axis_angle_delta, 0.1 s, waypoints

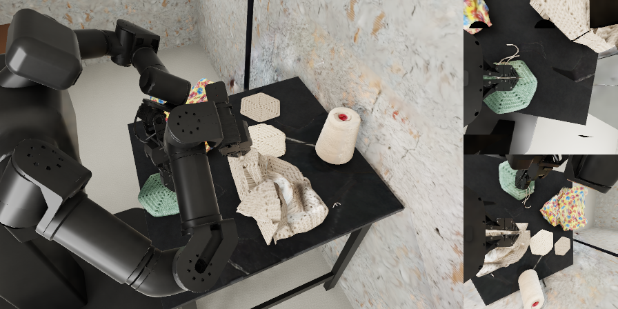R 445 -70 183, 26 39 -88, 96 -19 20, 9. L 256 -7 24, 8 -30 -95, -96 -27 0, 2. Camera 194 -668 924, 23 61 -76, 93 -36 0

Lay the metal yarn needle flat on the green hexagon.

right position: 0.0 0.0 0.1; rotation: -0.16 0.64 -0.75 0.4; gripper: 0.0
left position: 0.0 0.0 0.0; rotation: -0.12 0.83 0.54 0.1; gripper: 1.6
